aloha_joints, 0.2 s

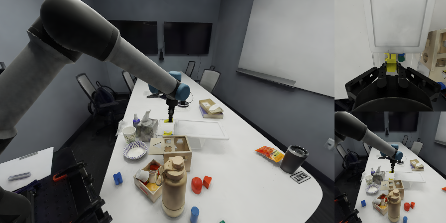R joints -186 -43 78 -123 -85 44, 740 85 174, -1 9 -100, -77 -64 -5, 27. Camera 215 -412 592, 63 63 -45, 71 -71 0
[-3.239, -0.754, 1.355, -2.148, -1.482, 0.775, 0.32]

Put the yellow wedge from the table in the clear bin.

[-3.251, -0.714, 1.419, -2.294, -1.437, 0.771, 0.00]
